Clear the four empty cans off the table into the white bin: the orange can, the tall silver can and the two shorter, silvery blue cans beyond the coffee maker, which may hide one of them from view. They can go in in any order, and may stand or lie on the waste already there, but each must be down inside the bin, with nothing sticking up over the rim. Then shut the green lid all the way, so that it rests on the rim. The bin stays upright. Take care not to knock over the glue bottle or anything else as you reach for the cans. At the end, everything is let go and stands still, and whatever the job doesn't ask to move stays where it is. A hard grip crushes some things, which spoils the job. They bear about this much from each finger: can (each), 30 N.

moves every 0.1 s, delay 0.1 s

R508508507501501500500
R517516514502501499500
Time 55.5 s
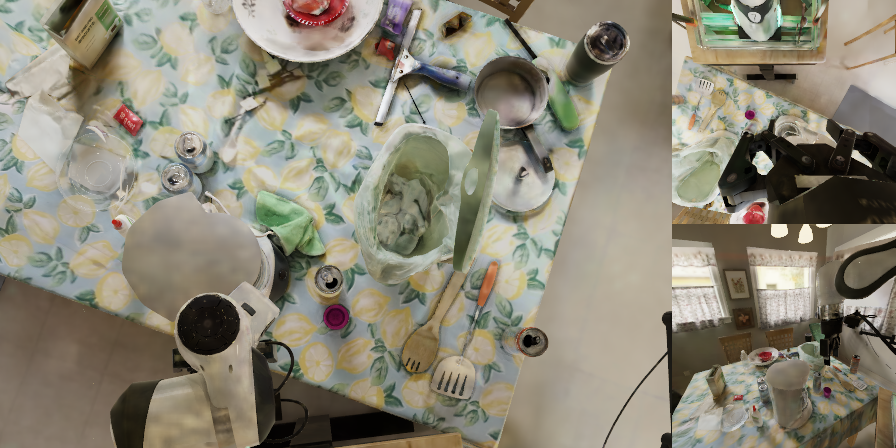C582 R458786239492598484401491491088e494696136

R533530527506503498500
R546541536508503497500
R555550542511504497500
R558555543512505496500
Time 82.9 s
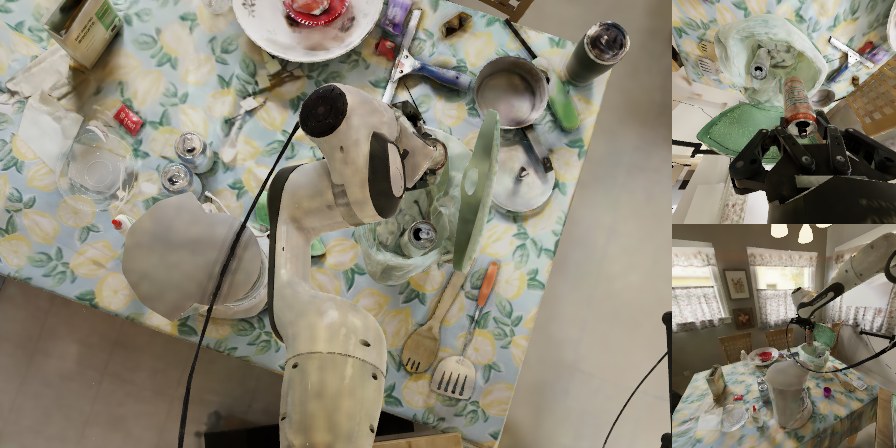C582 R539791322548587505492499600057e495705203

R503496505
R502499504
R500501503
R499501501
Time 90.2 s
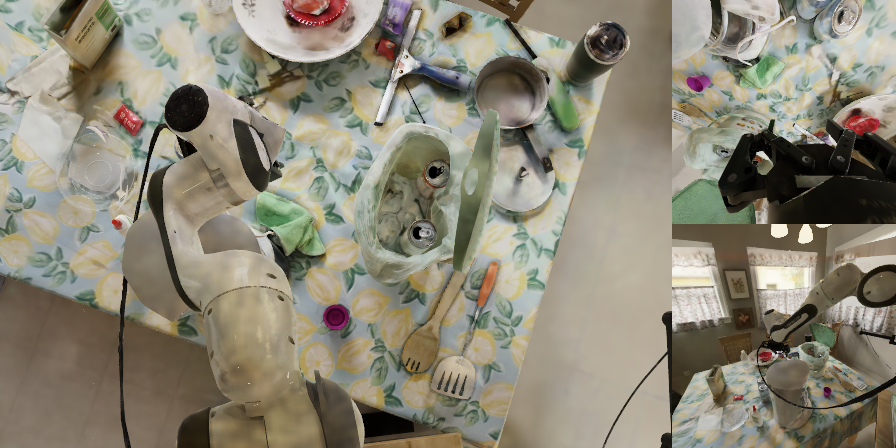C582 R469825336525596510462500593088e480721220

R412539521494487509500
R416544519494488508500
R419548518494489507500
R437549515495492506500
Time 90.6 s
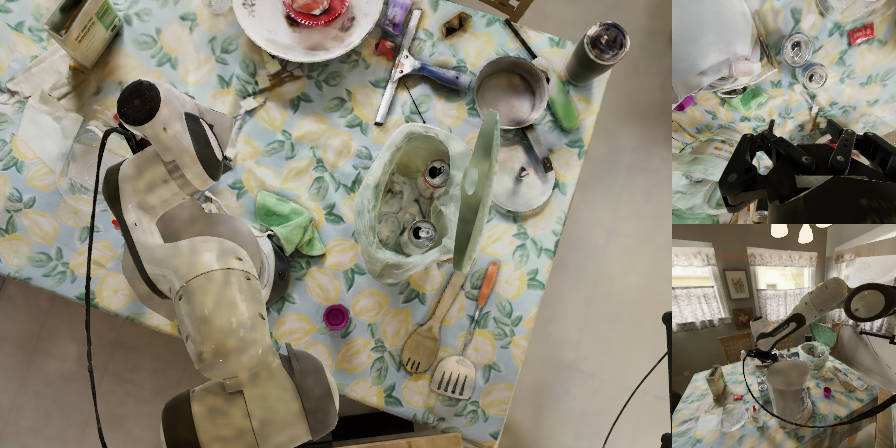C582 R443834340516598510451499587088e473731226

R454549513495494504500
R475537510496496503500
R488524509496497502500
R494512507497498502500
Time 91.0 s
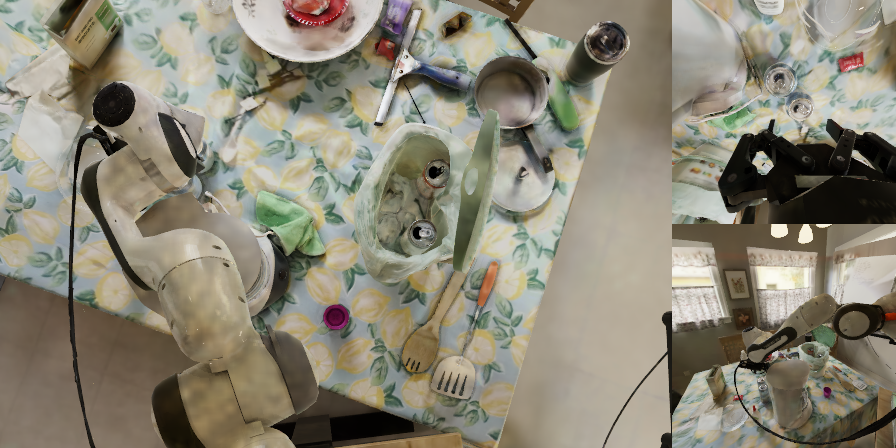C582 R429845342512599509447499585088e468743231

R495506504497498502500
R496505502496498502500
R497506500496498501500
R497506501497499501500
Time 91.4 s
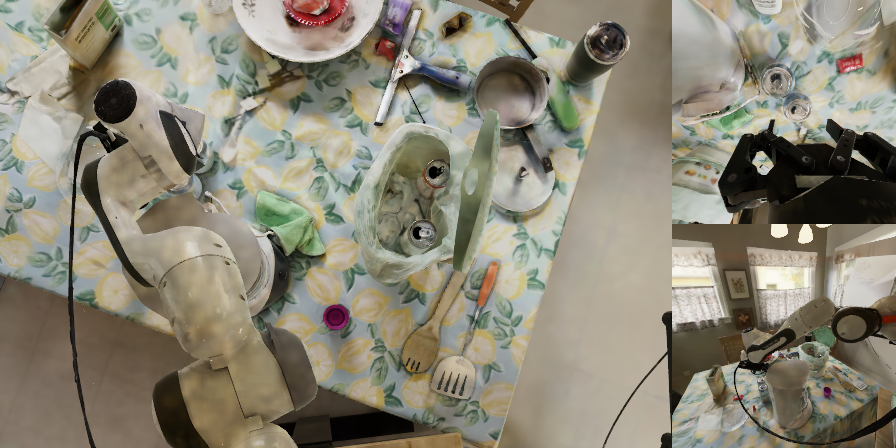C582 R429846343511599508446499584088e467745232

R498504504
R498501504
R499498503
R499497502
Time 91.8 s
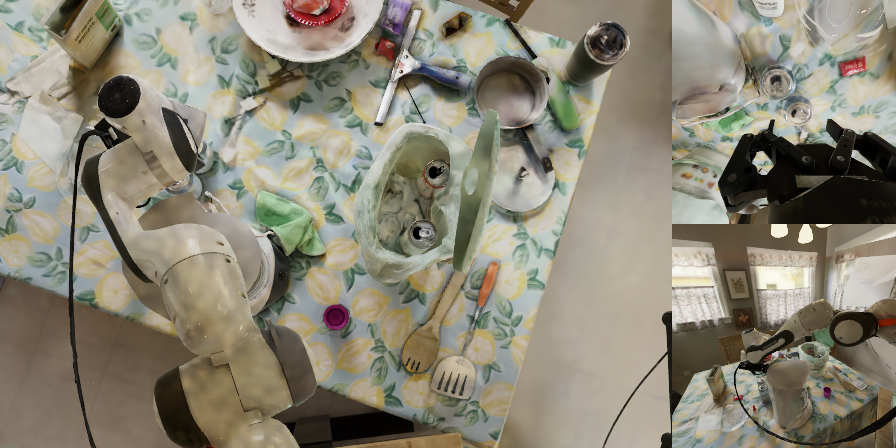C582 R428848343510599506445500584088e467748233

R500497500
R500498499
hold
R502500499
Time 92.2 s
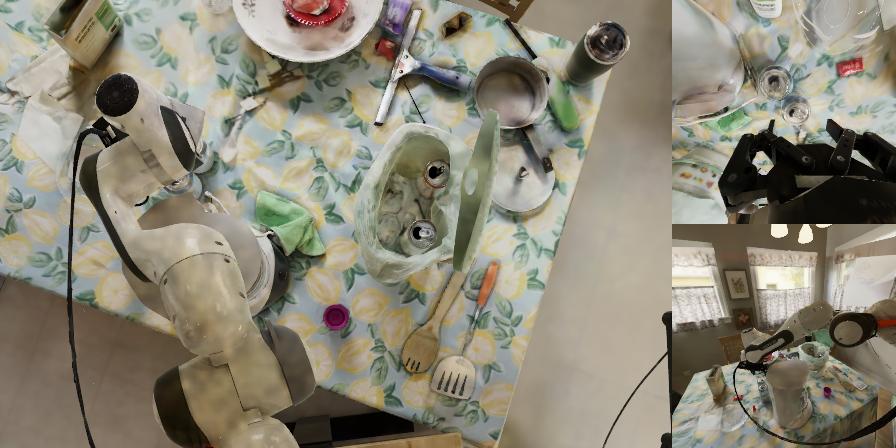C582 R428848344510599506445500583088e467749233

R502500499
R502500499
hold
hold
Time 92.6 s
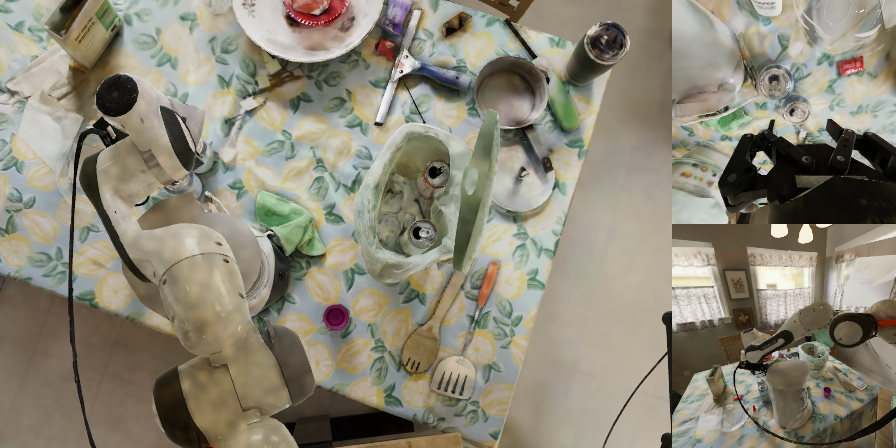C582 R428848344510599506445500583088e467749233

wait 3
R500510500
R500521501501500500500
R500532501
R499541503
R498539505
R497534507503501501500
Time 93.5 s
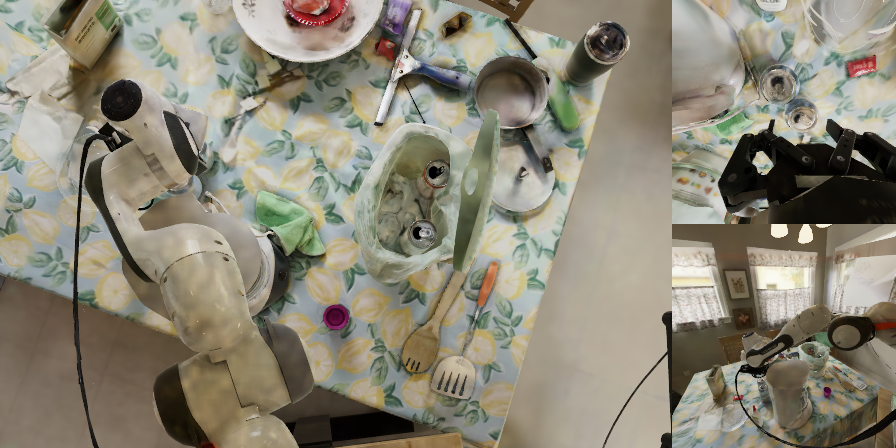C582 R429855342511599505445503583088e466752234

R496522509503501502500
R495511510504501502500
R495504511504501502478
R495501511504501502478
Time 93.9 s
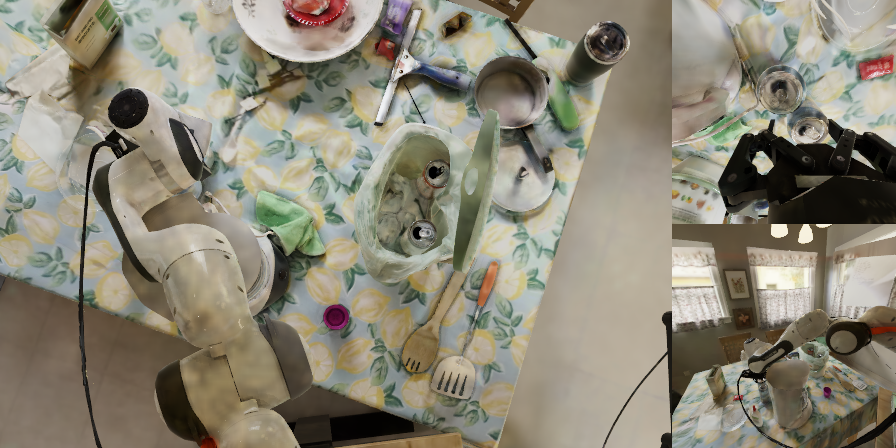C582 R429862341511599504444503583087e466755235

R496501510504501501480
R496501510503501501489
R497502508503501501500
R497503506
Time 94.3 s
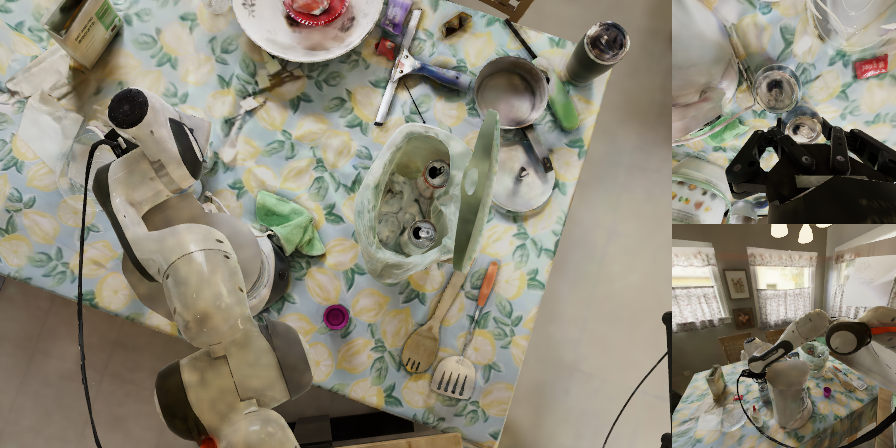C582 R429862343511599506445501583067e466755235

R498503504
R499502502
R500502501
R500502500
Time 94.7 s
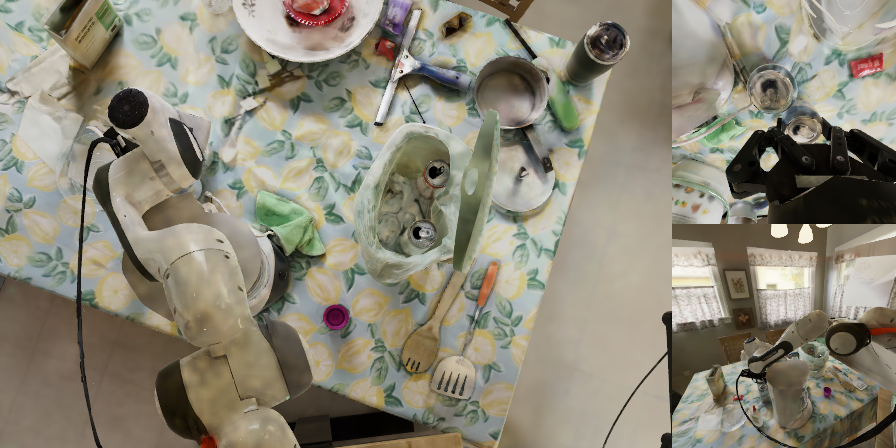C582 R428862344510599507445499584066e466756235

R500502500
R500502500
R501501499
R501500497499500499500
R503491497499501499500
R505482498499502500500
R514465498499505500500
R524448498498507500500
R531442496497509500500
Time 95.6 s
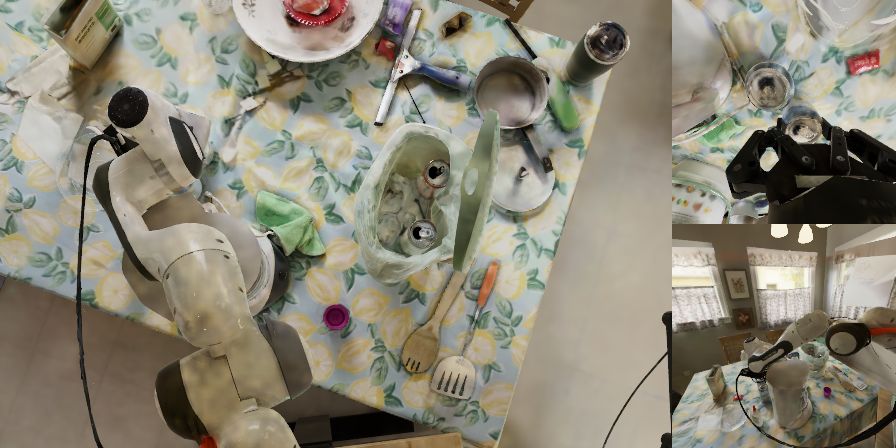C582 R429860346510599509447498585066e466755235

R535441490496509500500
R528457485495507500500
R518473480494504500500
R510485478494502500500
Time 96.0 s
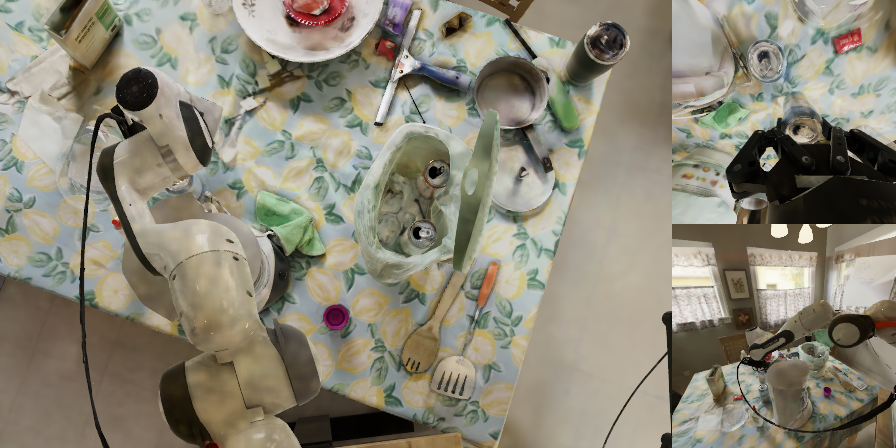C582 R436847349511599510454496589066e469749234

R506491478494501500500
R505492479495501500500
R505490481495501500500
R505489483496501500500
